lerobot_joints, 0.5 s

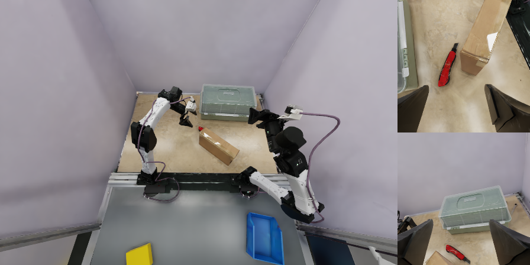R joints 31 39 77 -31 33 14, 215 -262 482, 100 1 6, 3 -95 -31, 90. L joints -21 112 107 -71 61 75, 331 41 231, -22 -85 -48, -97 26 -1, 90. Camera -160 20 978, 47 -1 -88, 0 -100 2
{"right_j1.pos": 31.2, "right_j2.pos": 39.4, "right_j3.pos": 77.1, "right_j4.pos": -31.0, "right_j5.pos": 32.9, "right_j6.pos": 14.3, "right_grip.pos": 100, "left_j1.pos": -21.1, "left_j2.pos": 111.8, "left_j3.pos": 107.1, "left_j4.pos": -70.7, "left_j5.pos": 60.5, "left_j6.pos": 75.1, "left_grip.pos": 100}

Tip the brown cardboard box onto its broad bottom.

{"right_j1.pos": 31.2, "right_j2.pos": 39.4, "right_j3.pos": 77.1, "right_j4.pos": -31.0, "right_j5.pos": 32.9, "right_j6.pos": 14.3, "right_grip.pos": 100, "left_j1.pos": -23.3, "left_j2.pos": 121.3, "left_j3.pos": 121.0, "left_j4.pos": -90.2, "left_j5.pos": 59.2, "left_j6.pos": 90.7, "left_grip.pos": 100}
